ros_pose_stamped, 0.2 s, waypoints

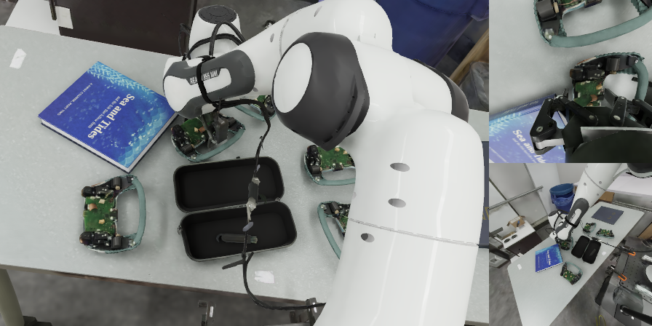R 660 54 4, -3 -2 -100, -82 -57 3, 82. Camera 10 199 888, 52 -23 -82, -13 -97 18
pose: {position: {x: 0.6600, y: 0.0542, z: 0.0043}, orientation: {x: 0.887, y: -0.461, z: -0.008, w: 0.014}}
gripper: {position: 0.0817}

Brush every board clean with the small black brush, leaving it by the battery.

pose: {position: {x: 0.6590, y: 0.0535, z: 0.0347}, orientation: {x: 0.887, y: -0.462, z: -0.007, w: 0.015}}
gripper: {position: 0.0820}
